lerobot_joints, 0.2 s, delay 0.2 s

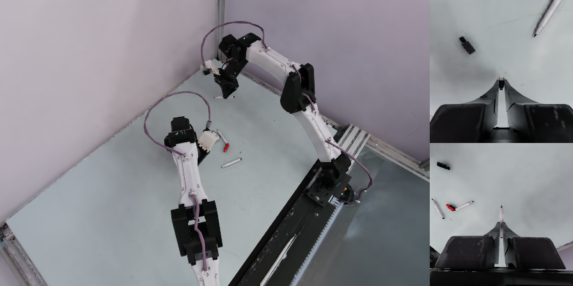R joints -9 148 145 -75 -30 -52, 521 -332 88, 27 47 -84, 74 -66 -14, 8. L joints -37 145 133 -67 15 54, 406 -16 46, 0 -32 -95, -100 3 -1, 12. Camera 110 202 834, 33 -38 -86, -76 -65 0
{"right_j1.pos": -9.4, "right_j2.pos": 147.7, "right_j3.pos": 145.5, "right_j4.pos": -75.5, "right_j5.pos": -29.9, "right_j6.pos": -52.2, "right_grip.pos": 8, "left_j1.pos": -36.7, "left_j2.pos": 145.1, "left_j3.pos": 132.8, "left_j4.pos": -66.9, "left_j5.pos": 14.7, "left_j6.pos": 53.8, "left_grip.pos": 13}

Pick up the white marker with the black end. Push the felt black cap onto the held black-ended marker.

{"right_j1.pos": -9.3, "right_j2.pos": 147.7, "right_j3.pos": 144.6, "right_j4.pos": -75.3, "right_j5.pos": -30.0, "right_j6.pos": -52.2, "right_grip.pos": 0, "left_j1.pos": -36.6, "left_j2.pos": 145.5, "left_j3.pos": 132.5, "left_j4.pos": -66.5, "left_j5.pos": 14.8, "left_j6.pos": 53.1, "left_grip.pos": 0}
